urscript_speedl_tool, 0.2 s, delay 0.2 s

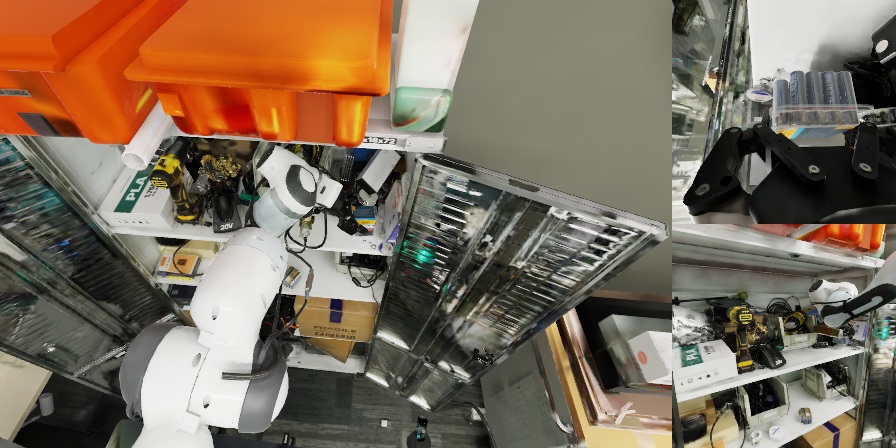R 82 740 592, 70 71 3, -4 0 100, 75. Camera 1122, 0 79 62, 100 0 0

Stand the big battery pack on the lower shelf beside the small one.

speedl(in_tool([0.000, 0.000, -0.002, 0.00, 0.00, 0.00]), a=5)
rq_move(152)
